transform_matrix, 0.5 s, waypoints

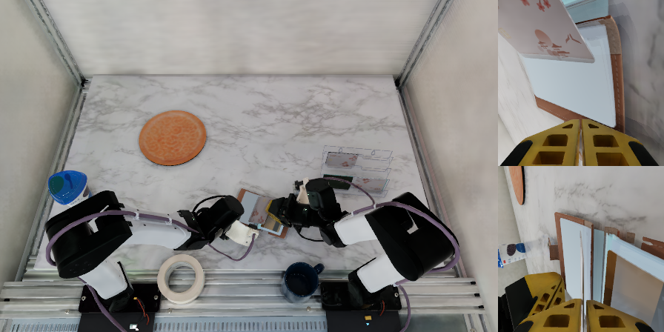R 228 -77 31, 34 79 -52, -20 -48 -86, 3. L 229 20 18, 58 -35 -73, -60 43 -68, 0. Camera -164 -6 944, 51 -2 -86, -1 -100 1
right matrix: 0.921 -0.198 0.336 0.228 -0.390 -0.478 0.787 -0.077 0.005 -0.856 -0.518 0.031; gripper: 0.003
left matrix: -0.549 -0.597 0.585 0.229 -0.835 0.427 -0.347 0.020 -0.042 -0.679 -0.733 0.018; gripper: 0.000

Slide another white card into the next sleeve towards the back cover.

right matrix: 0.930 -0.235 0.284 0.226 -0.368 -0.546 0.753 -0.078 -0.022 -0.805 -0.594 0.035; gripper: 0.007
left matrix: -0.565 -0.618 0.546 0.223 -0.824 0.456 -0.336 0.020 -0.041 -0.640 -0.767 0.002
